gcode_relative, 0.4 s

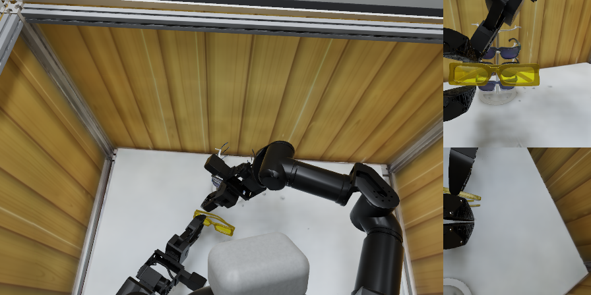R 370 111 167, -9 59 -80, 90 -30 -32, 0. L 317 111 175, 76 -50 -42, -39 17 -90, 34. Camera 41 60 1270, 45 -1 -89, 2 -100 1

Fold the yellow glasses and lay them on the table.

T1 G91 G1 X-8.1 Y-14.2 Z2.8
T2 G91 G1 X6.7 Y14.0 Z-2.0 A0.0 B0.0 C0.0 S24.1
